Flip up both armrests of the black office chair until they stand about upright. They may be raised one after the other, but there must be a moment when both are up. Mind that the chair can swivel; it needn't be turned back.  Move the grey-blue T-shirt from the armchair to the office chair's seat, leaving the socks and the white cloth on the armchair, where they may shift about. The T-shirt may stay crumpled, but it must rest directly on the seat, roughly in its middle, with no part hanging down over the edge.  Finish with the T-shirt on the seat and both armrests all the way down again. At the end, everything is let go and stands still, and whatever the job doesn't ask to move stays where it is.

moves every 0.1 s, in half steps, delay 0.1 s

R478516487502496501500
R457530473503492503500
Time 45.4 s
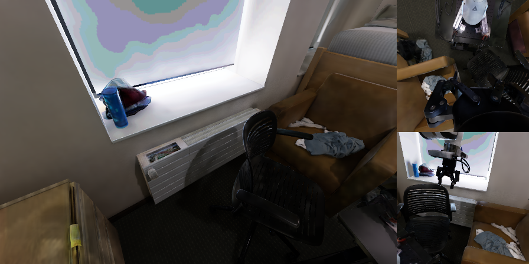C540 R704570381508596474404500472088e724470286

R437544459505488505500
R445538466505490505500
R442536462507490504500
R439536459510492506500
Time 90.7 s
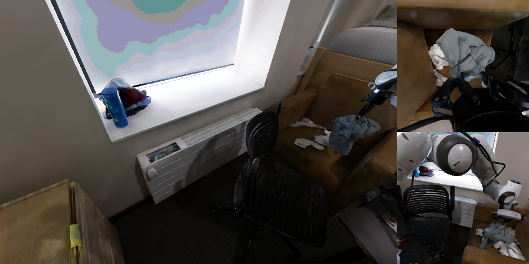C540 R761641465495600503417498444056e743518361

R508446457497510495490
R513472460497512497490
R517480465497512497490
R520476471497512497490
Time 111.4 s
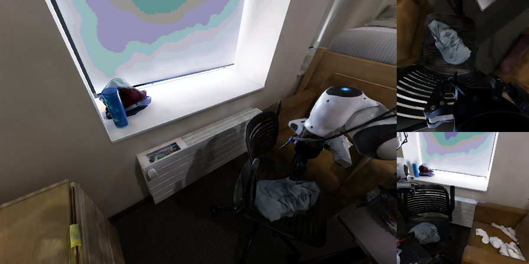C540 R597628346502600500452501412089e683488321

R375404431498510499500
R371406431496508499500
R374424453496508499500
R379446475494508499500
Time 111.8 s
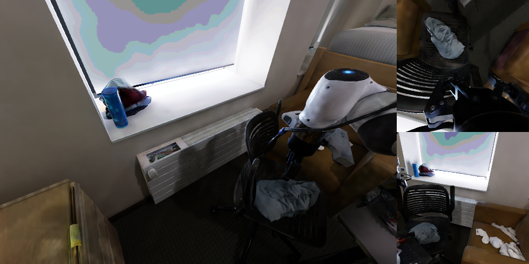C540 R581613336502600502452502412089e681487315

R385468492494510499500
R403492500492510500500
R412508510492508500500
R422516516493508497500
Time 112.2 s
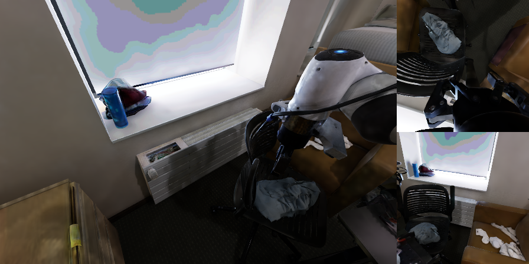C540 R569605335501600502451502413089e677490315

R426518519495508497500
R433516520496506499500
R438516516
R448516514
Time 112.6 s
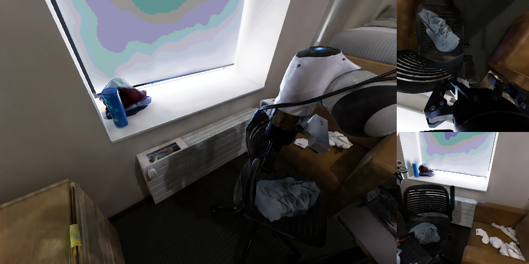C540 R562605337501600500450500414089e672495317

R454514513
R458514512
R460514511
R460514511
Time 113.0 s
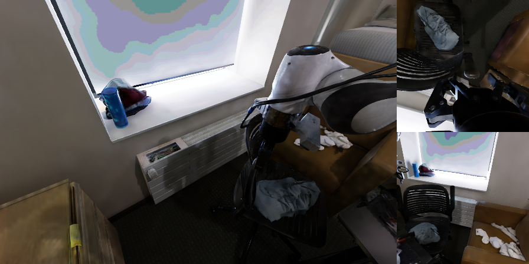C540 R558605339501600499449500414089e669498319

R463514511
R469516507
R474516504
R478516503
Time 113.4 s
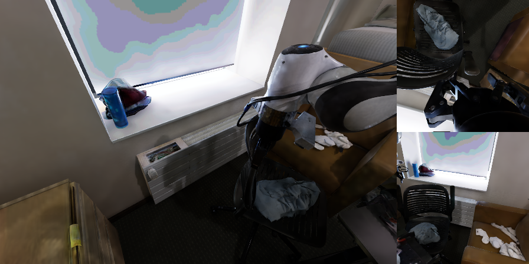C540 R556605340501600499449500414089e668500319

R480514503
R482514502
R482512502
R484506502
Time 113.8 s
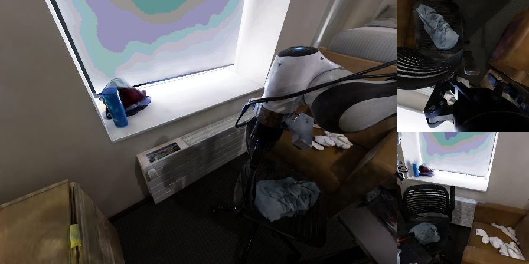C540 R555606340502600499449500414089e666502319

R488500503
R495496503
R500494502
R502496501
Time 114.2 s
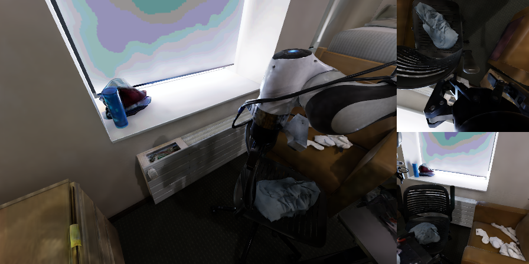C540 R553607340502600499448500414089e665504319

R504498499
R506500499
R506500499
R506500499
R506500499
R506500499
R506500499
R506520499
R504542499
R502550500
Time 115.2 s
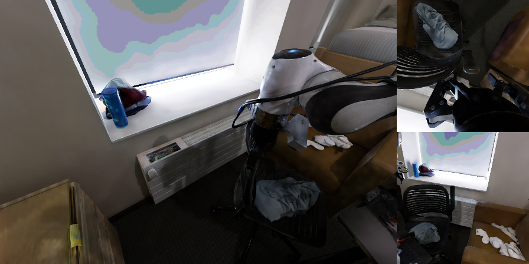C540 R554608340503600499448500414089e664504319

R494554501
R488546501
R486536501
R484522502501500506460
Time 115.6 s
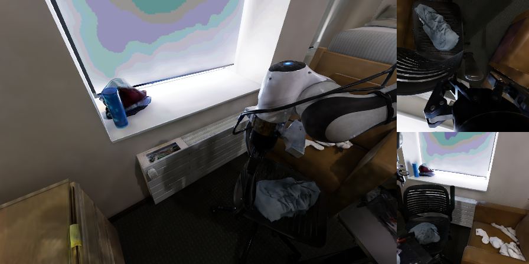C540 R555614340504600498449501414089e664506320

R484512502501500506460
R484508502501500506460
R484506502501500506460
R484506502501500506460
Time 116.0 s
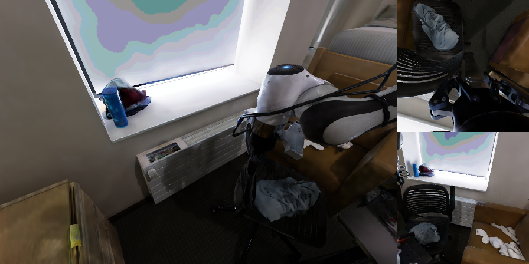C540 R555616340505600498449501414062e663506320

R484506502501500506460
R488508503501502504460
R488508503501502504460
R488508503501502504460
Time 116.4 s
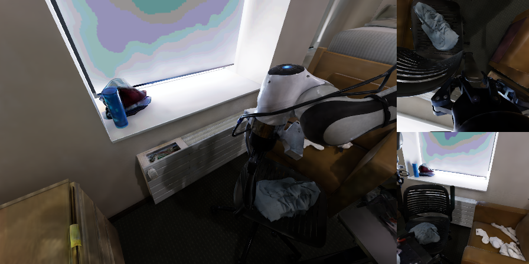C540 R555615340504600498449500414052e663506320

R488508503
R490508500
R492508500
R495508497
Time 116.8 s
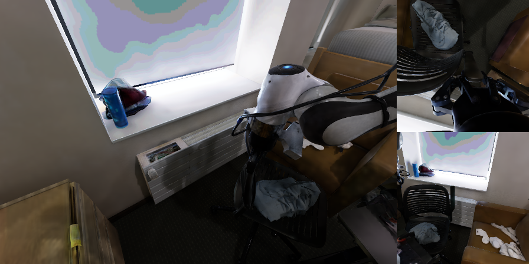C540 R554615341502600499449500414052e663506320

R517500492507504513490
R539494489516508525490
R564498475522512534490
R589500459523516536490
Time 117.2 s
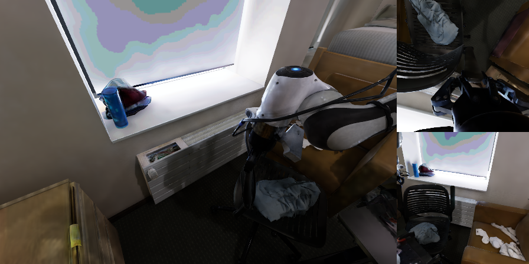C540 R551616342490599506448500414052e666502318

R609504448522514534490
R623510438521514530490
R629520435515512519490
R631530435508512508490
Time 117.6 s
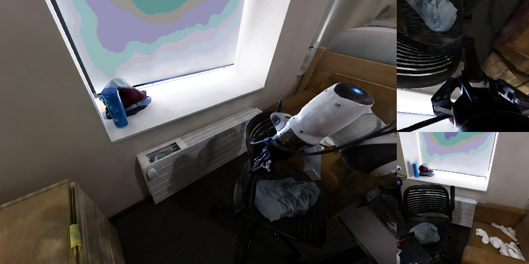C540 R556615339469593519447500415052e672493313

R629540435501512498490
R625550438498512492490
R625560436492508485490
R624568434489504480490
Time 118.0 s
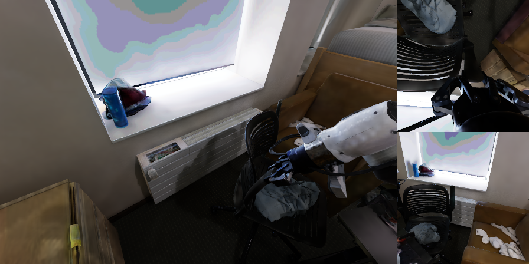C540 R568616332463590522446499416052e677487306

R601562448491504479490
R597570449490500476490
R593574450488498474490
R584572454488498474490
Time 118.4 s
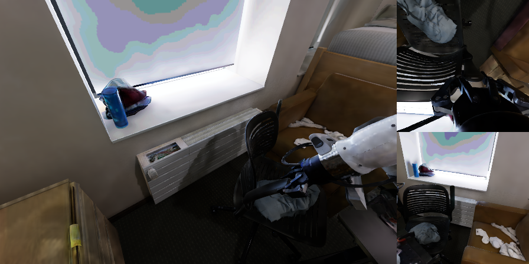C540 R579622325468593519447499415053e679485305

R580580457488496474490
R575586462490496476490
R566582466491498478490
R561588469491498478490
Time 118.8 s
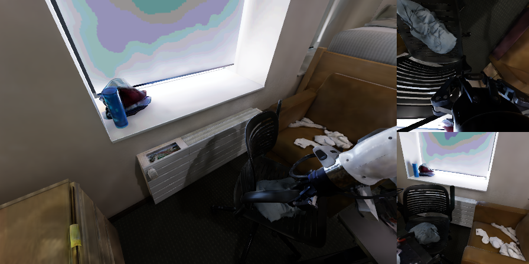C540 R588632319476596513448499414052e678486306

R555590473491500479490
R546582479492502481490
R543588482489502480490
R538592485489502480490
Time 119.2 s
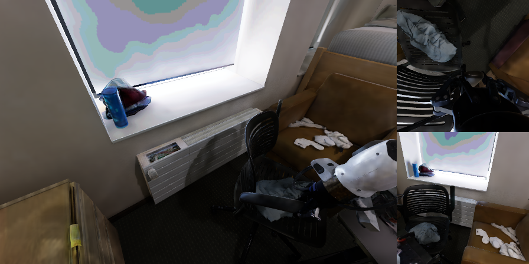C540 R595643315483598509450499414052e673490308

R530582489492502481490
R525582492492504483490
R519578495492504485490
R516562498493504487490
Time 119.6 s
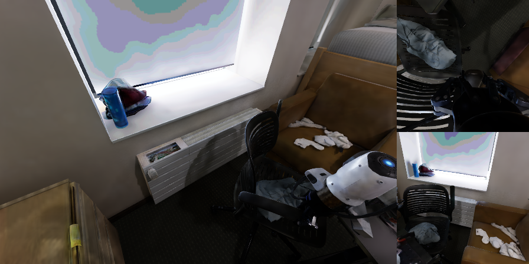C540 R599654313489599506450500413052e667497310

R511558502495504489490
R509552504496504493490
R507546504496504493490
R505542505499504494490
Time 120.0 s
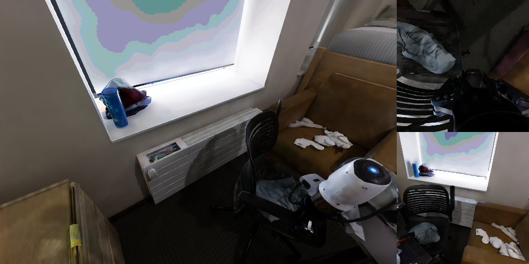C540 R600662312492600504450500413052e663502312

R504534507499504494490
R504524507499504496490
R506518507501504496490
R506504507501504496514
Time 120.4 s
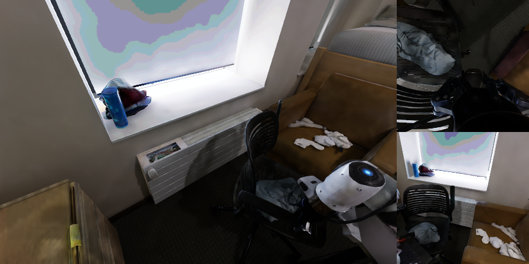C540 R600665312493600503450499413052e661504313

R506490507501504494510
R506490507501504494536
R506490507501504494530
R506490507501504494526
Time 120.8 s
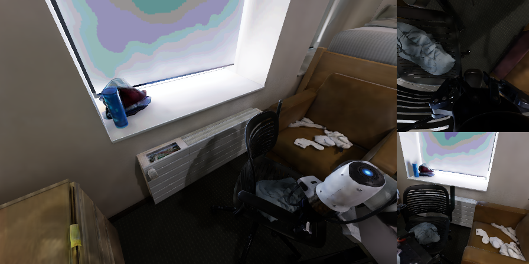C540 R600665312493600503450499413065e661505313

R506490507501504494520
R506490507501504494512
R506490509
R504490509
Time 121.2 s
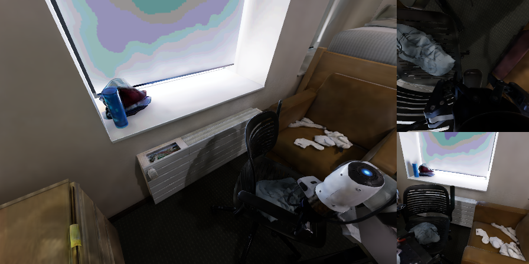C540 R600665311494600503449499414089e661504313

R504490509
R503490505
R502492501
R502496500
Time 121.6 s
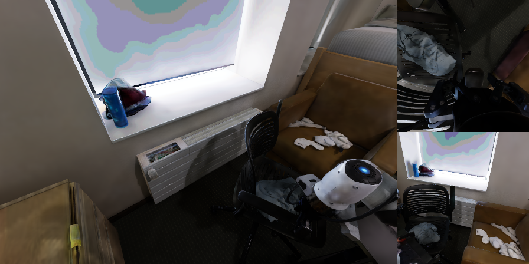C540 R600664313495600503448500414089e662504314

R503498497
R504500499
R506502499
R506502499
R504500499
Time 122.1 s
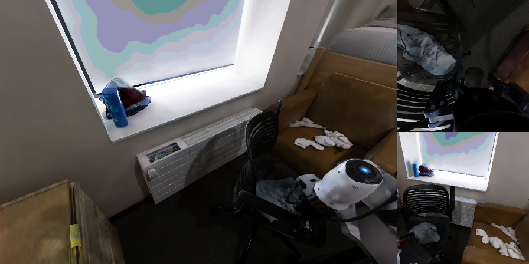C540 R600664313496600503448501414089e662503313

hold
hold
hold
R498470499
R497442495
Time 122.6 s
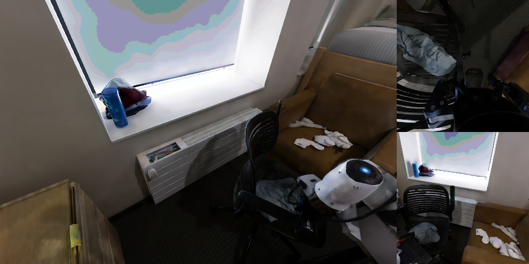C540 R601663313496600503448501414089e663503313

R498396499
R502360501
R516370531
R528394557
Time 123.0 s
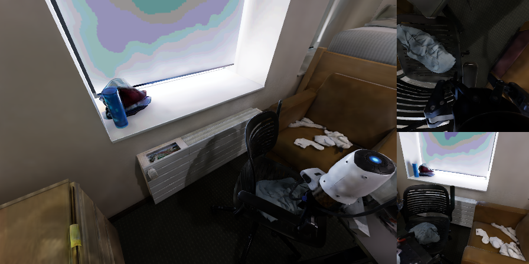C540 R599651312495600502448499414089e670496314

R536424576
R530458559
R527474562500500502500
R521480565
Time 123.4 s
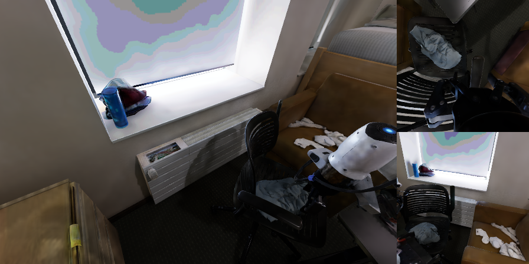C540 R603639323495600504448501414089e681487315

R522478575
R513480563
R513476567
R514476571
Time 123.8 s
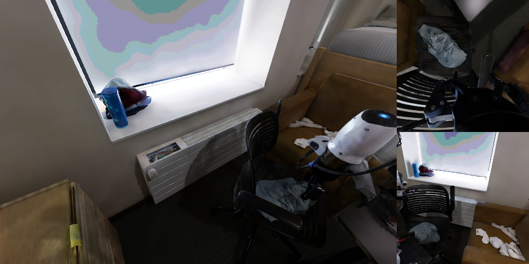C540 R607637333494600504448500414089e685485317

R517474580
R513476567
R512476571
R511476573
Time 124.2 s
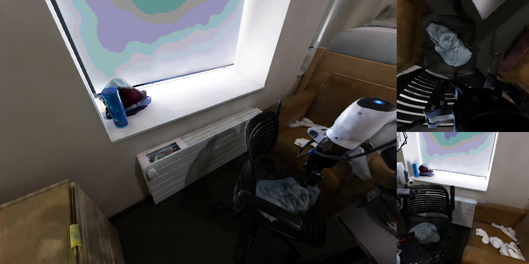C540 R610634344494600504448500414089e689484319

R511474582500500502500
R504476571
R503476575
R504476579
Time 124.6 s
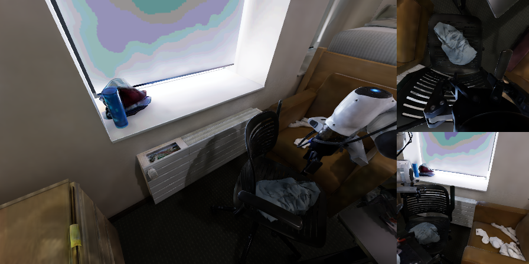C540 R614631355494600504448500414089e693483321

R506472587
R501476576
R502476578500500502500
R503476582
